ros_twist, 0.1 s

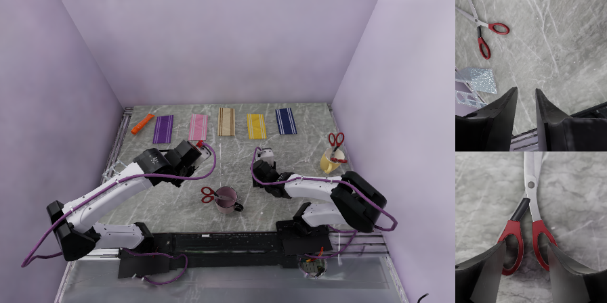R 232 -184 24, 73 0 -68, 2 -100 2, 49. L 192 148 202, 53 -7 -84, -69 -61 -39, 22. Camera -203 -2 923, 55 -4 -84, -11 -99 -2

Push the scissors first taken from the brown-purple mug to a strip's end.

right_twist: {linear: {x: 0.007, y: 0.002, z: -0.003}, angular: {x: 0.00, y: 0.00, z: 0.00}}
right_gripper: {position: 0.064}
left_twist: {linear: {x: 0.000, y: 0.000, z: 0.000}, angular: {x: 0.00, y: 0.00, z: 0.00}}
left_gripper: {position: 0.022}
